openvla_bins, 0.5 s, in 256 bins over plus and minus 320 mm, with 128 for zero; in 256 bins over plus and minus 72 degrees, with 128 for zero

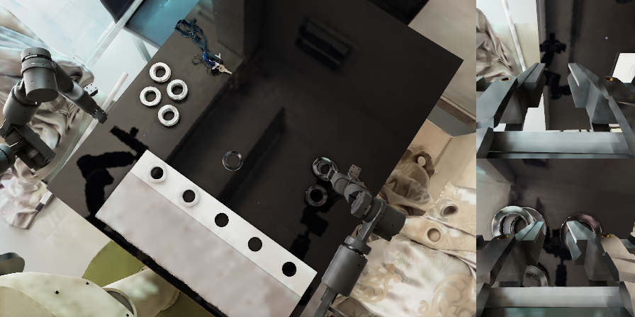R 325 58 1170, 15 -13 98, 90 43 -8, 28. L -425 -131 1136, 2 25 97, 82 55 -15, 29. Camera 1202, 0 -19 -98

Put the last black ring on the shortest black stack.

24 109 136 126 118 82 102 128 128 128 128 128 128 99
